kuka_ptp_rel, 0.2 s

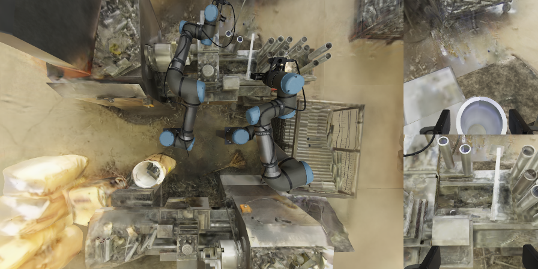R joints -72 -55 -111 -77 83 15, 380 -335 1344, 49 1 -87, 0 -100 -1, 87. L joints -105 -144 -47 -41 85 7, 900 -124 1113, 58 -26 -77, -41 -91 0, 66. Camera 64 28 2137, -4 -1 -100, -2 -100 1

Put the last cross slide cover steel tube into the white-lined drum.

R: GRIP(87.4)
L: PTP_REL {A1 0.03, A2 0.18, A3 -0.47, A4 0.43, A5 -0.01, A6 0.04}
L: GRIP(26.4)
